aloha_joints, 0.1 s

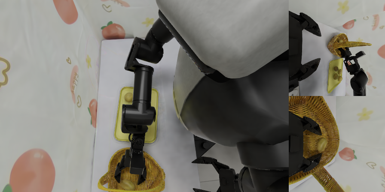R joints -34 -7 84 -88 -22 30 -4, 295 283 38, 28 78 -57, 96 -22 17, 80. L joints 96 19 2 -120 9 -35 5, 27 263 115, 80 -12 -58, -14 -99 1, 92. Camera 207 134 808, -3 -32 -95, -99 10 0
[1.679, 0.336, 0.043, -2.090, 0.158, -0.607, 0.082, 1.00, -0.594, -0.124, 1.474, -1.539, -0.389, 0.517, -0.068, 0.86]

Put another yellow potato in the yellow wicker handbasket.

[1.679, 0.336, 0.043, -2.090, 0.158, -0.607, 0.082, 1.00, -0.570, -0.258, 1.390, -1.839, -0.508, 0.746, -0.162, 0.88]
